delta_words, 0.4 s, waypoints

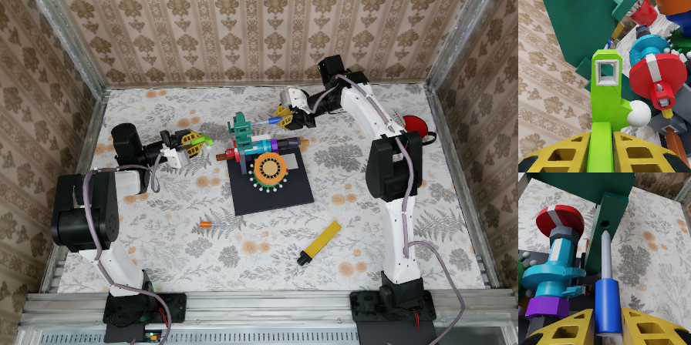R 38 791 621, -88 48 -4, -18 -26 95, 16. L -179 790 556, 91 9 42, 20 77 -60, 12. Camera 965, -2 87 50, 100 2 0

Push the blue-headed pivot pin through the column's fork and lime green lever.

R right 0 tipaway 0 close 16 L right 35 up 9 near 35 tipaway 23 cw 11 tipleft 3 close 12
